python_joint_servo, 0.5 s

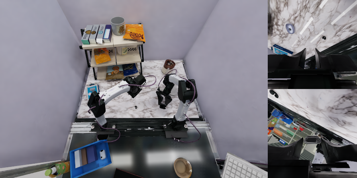R joints 7 113 72 -86 -29 -12, 177 -205 93, -58 42 -70, -1 -86 -50, 69. L joints -51 99 88 -64 -8 -4, 237 59 155, 28 -9 -96, -70 -70 -14, 31. Camera -166 47 964, 49 0 -87, -1 -100 0
right.servo_j([0.117, 1.978, 1.264, -1.493, -0.500, -0.212])
right.gripper.move(0.069)
left.servo_j([-0.885, 1.731, 1.532, -1.119, -0.148, -0.070])
left.gripper.move(0.031)

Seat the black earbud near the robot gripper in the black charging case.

right.servo_j([-0.095, 1.896, 1.087, -1.492, -0.716, -0.081])
right.gripper.move(0.027)
left.servo_j([-0.931, 1.836, 1.538, -1.144, -0.121, -0.017])
